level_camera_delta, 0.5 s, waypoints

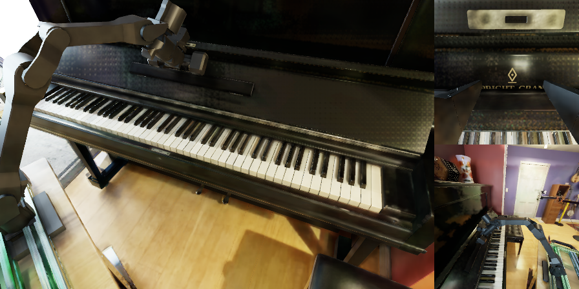R -120 397 755, 27 73 63, 91 1 -40, 86. Camera 550, -4 71 71, 100 6 0

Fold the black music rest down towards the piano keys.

R494496488500500500501
